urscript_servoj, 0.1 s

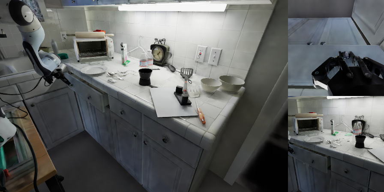R joints 41 49 5 -104 -73 155 111, 476 471 -136, 46 0 -89, -2 100 -1, 32. Camera 133 -776 419, 62 60 -51, 70 -71 1
servoj([0.7163, 0.8490, 0.0890, -1.8082, -1.2760, 2.7064, 1.9385])
rq_move(164)

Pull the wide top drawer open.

servoj([0.8494, 0.7096, 0.0972, -2.0672, -1.3589, 2.7172, 2.1920])
rq_move(255)
